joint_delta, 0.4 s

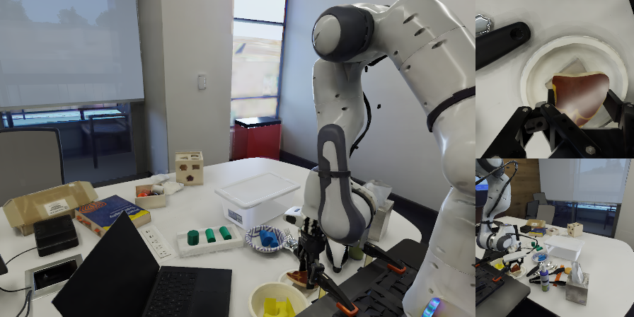R joints 0 43 -7 -155 -20 199 -46, 322 -10 47, 0 2 -100, -85 52 1, 62. Camera -87 588 664, 73 -59 -34, -61 -79 3

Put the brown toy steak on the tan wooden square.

R502518496511491509487461
